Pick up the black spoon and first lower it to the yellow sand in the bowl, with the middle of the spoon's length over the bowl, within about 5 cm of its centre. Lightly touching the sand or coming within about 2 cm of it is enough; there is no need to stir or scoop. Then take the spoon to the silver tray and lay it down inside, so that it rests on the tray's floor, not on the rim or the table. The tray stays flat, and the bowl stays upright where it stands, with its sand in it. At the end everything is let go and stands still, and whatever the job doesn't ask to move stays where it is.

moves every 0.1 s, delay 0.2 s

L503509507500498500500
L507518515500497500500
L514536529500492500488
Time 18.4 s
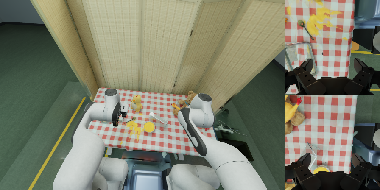C551 R584702342500600500494500400085e576620223 L457705347498600499495499400085e452619233

L520553540499487499488
L526568549498482499478
L528576553498478498486
L528579557498475498475
L527577559498473498485
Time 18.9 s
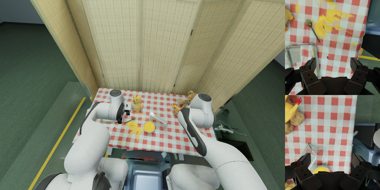C551 R584702342500600500494500400085e576620223 L464722361498600502513502401060e454614252

L525578558498473498479
L524579556498474498487
L519579547498479499500
L514578539498483500500
L509570528498489500500
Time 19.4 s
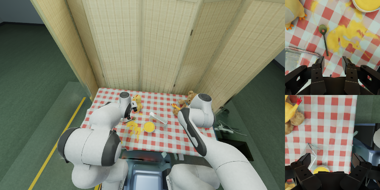C551 R584702342500600500494500400085e576620223 L473745377500600501540501408038e456613281

L506562520499493500500
L503548514499496500500
L501536510
L499523508
L498513507
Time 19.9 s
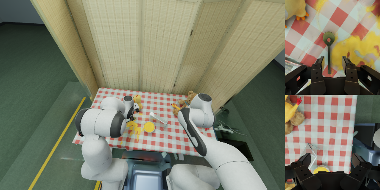C551 R584702342500600500494500400085e576620223 L476766382501600499548499413038e457620303

L498508506
L498505505
L498505504
L498506503
L498506502
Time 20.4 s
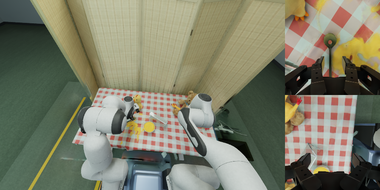C551 R584702342500600500494500400085e576620223 L476768383501600499549499413038e457622307

L499505502
L500503501
hold
hold
hold
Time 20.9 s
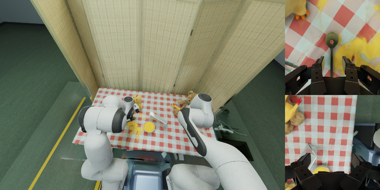C551 R584702342500600500494500400085e576620223 L475769384500600499549499413038e457622308

hold
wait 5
L499502500500500500488
L498505500500501500488
L497507501500501500491
L497510501
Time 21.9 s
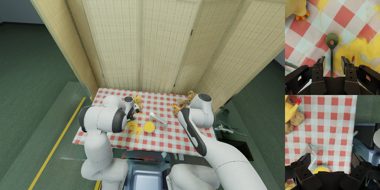C551 R584702342500600500494500400085e576620223 L475769384500600500549500413026e457623309

L498511501
L499512501
L500513501
L500512502
L500512502
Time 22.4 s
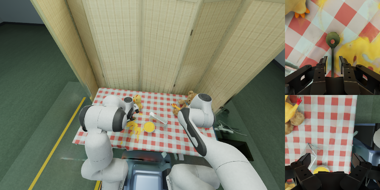C551 R584702342500600500494500400085e576620223 L474772384500600500549500413025e457623310

L500511502
L500511502
L501510503
L501509503
L501508503
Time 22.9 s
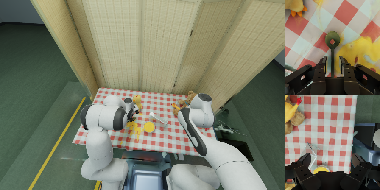C551 R584702342500600500494500400085e576620223 L474775384500600500549500413025e457625312

L501507503
L501506502
L501505502
L500503502
L500503502
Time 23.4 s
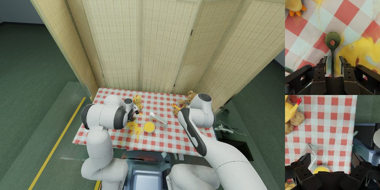C551 R584702342500600500494500400085e576620223 L474776384500600499548500413025e457626314

L500503502
L500503502
L500502501
L500502501
hold
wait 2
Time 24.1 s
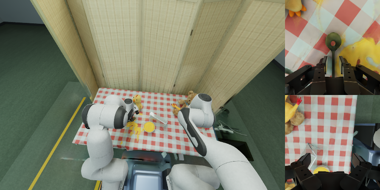C551 R584702342500600500494500400085e576620223 L474777385500600499548500413025e457626314

hold
L500501500
L500502500
L500502500
L500502500
hold
L500500500
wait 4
L500500500500501500475
L500500500500501500475
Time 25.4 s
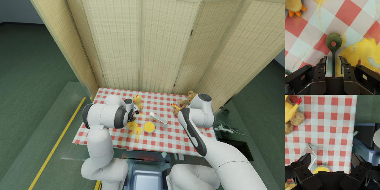C551 R584702342500600500494500400085e576620223 L474777385500600500548500413023e457627315

L500500500500501500479
L500500500500501500489
L500500500500501500494
L500500500500501500494
L500500500500500500494
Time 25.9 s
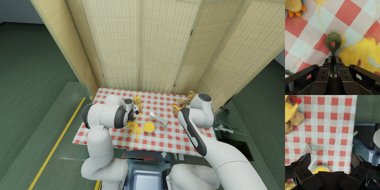C551 R584702342500600500494500400085e576620223 L474777385500600500548500412006e457625313

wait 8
L500487500
L500475500
L506453497
L511434491
L528428481498500502494
L542430471496501503494
L560447458494500507494
L572463450492499511494
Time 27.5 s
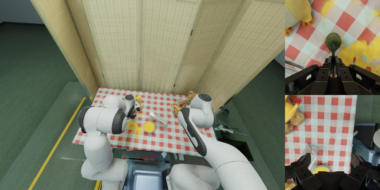C551 R584702342500600500494500400085e576620223 L480760386498600501547502412006e459620304

L575477448491498513494
L573485452491498515494
L563492461492498513494
L554498469493498512494
L538513479494498509494
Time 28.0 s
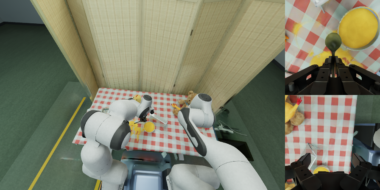C551 R584702342500600500494500400085e576620223 L508751368485599493546500411006e466617295

L526525486495498507494
L513530492496498505494
L505530496497498504494
L502522499498498502494
L501515501
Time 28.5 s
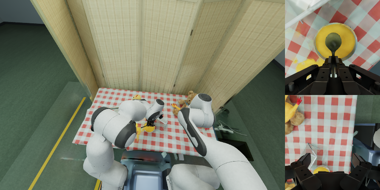C551 R584702342500600500494500400085e576620223 L519758362478597488546500411006e471620300

L501507501
L500502502
hold
L499498502
L499499501
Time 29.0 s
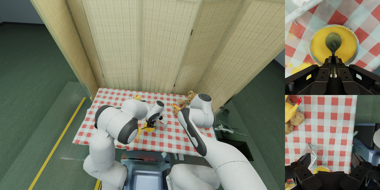C551 R584702342500600500494500400085e576620223 L520761362478597487547499412006e473622304

hold
hold
hold
hold
L499487500
L498474500
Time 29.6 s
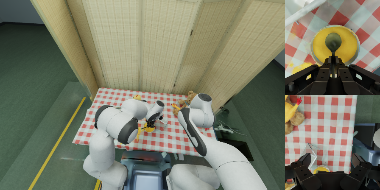C551 R584702342500600500494500400085e576620223 L519761362478597487548500412006e472622303

L488462503
L478453504
L457460509500500498494
L441471513500501495494
L424485515501501493494
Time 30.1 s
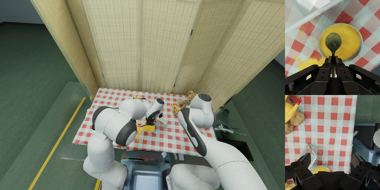C551 R584702342500600500494500400085e576620223 L516753367477597490548502413006e469620300

L415495516501501491494
L414500517503501489494
L417502518504502488494
L420501519505502488494
L422500519505502488494
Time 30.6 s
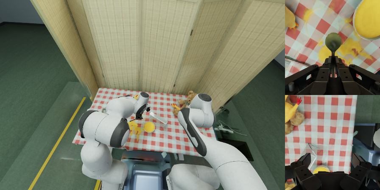C551 R584702342500600500494500400085e576620223 L485750379484599493549501413006e461617296

L422500521505502488494
L422500522505502489494
L422502524504502491494
L423506527503502493494
L431517529502503495494
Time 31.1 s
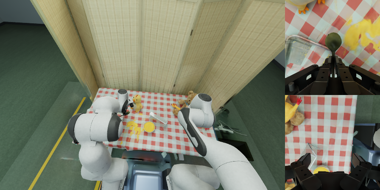C551 R584702342500600500494500400085e576620223 L453751388496600498550501413006e453617298

L438528530501503496494
L455543526500503497494
L469554521500502497494
L485555516500502497494
L495552512501502497494
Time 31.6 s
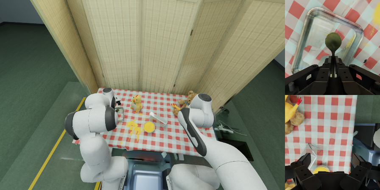C551 R584702342500600500494500400085e576620223 L429759396498600499549501413006e446622307

L500539510501502498494
L501528508
L501516507
L501509506
L501505505
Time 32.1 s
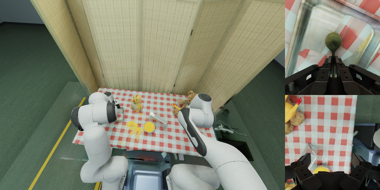C551 R584702342500600500494500400085e576620223 L427775398498600499549500413006e444630318

L501504505
L502503504
L502502504
L502501504
L502501504
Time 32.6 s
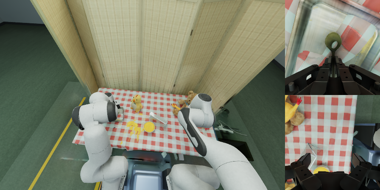C551 R584702342500600500494500400085e576620223 L427776398498600499549500413006e443631320

L502500504
L502501503
L501501502
hold
hold
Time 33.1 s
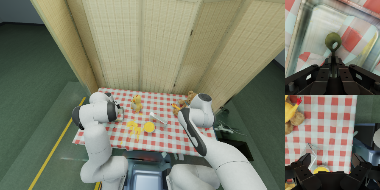C551 R584702342500600500494500400085e576620223 L427776399500600500548500412006e443631320

hold
hold
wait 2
L499499499500500500519
L500499499500500500519
L500499499500500500517
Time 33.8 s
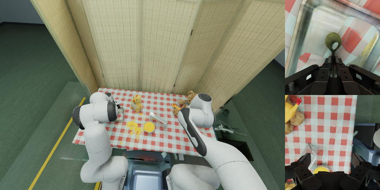C551 R584702342500600500494500400085e576620223 L427776400500600500548500412008e444631320

L501499499500500500508
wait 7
L500487499
L500476499
L500453499500500500533
L500434496499500500533
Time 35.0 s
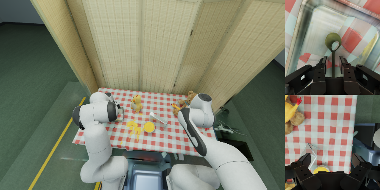C551 R584702342500600500494500400085e576620223 L427775400500600501547501412025e444630318

L501425494498500499540
L501424491498500499540
L502439490498500500538
L502455489498500500529
L502476489497500500520
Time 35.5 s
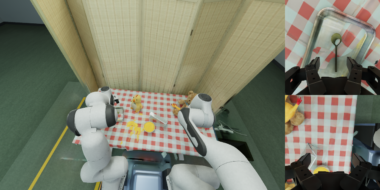C551 R584702342500600500494500400085e576620223 L427752402500600502548502412065e446623308

L501490489497500500511
L500498489497500500500
L500500490497500500500
L500500491497500500500
L499499492
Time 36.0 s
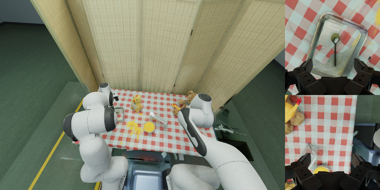C551 R584702342500600500494500400085e576620223 L428747401500600502547502412085e447619303

L499498493
L499497495
L499497497
L499498498
hold
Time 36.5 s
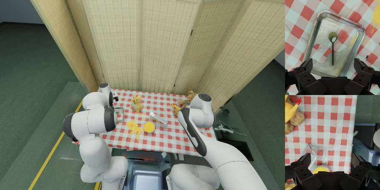C551 R584702342500600500494500400085e576620223 L428746400501600500548500412085e447619303

hold
hold
hold
hold
hold
hold
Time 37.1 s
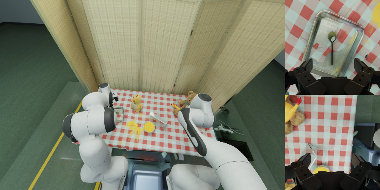C551 R584702342500600500494500400085e576620223 L428746399500600500547500412085e447619302

hold
hold
hold
hold
hold
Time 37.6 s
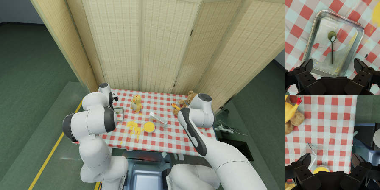C551 R584702342500600500494500400085e576620223 L428746399500600500547500412085e447619302

hold
hold
hold
hold
hold
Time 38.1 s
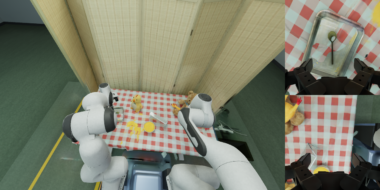C551 R584702342500600500494500400085e576620223 L428746399500600500547500412085e447619302

hold
hold
hold
hold
hold
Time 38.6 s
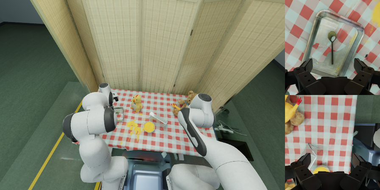C551 R584702342500600500494500400085e576620223 L428746399500600500547500412085e447619302

done
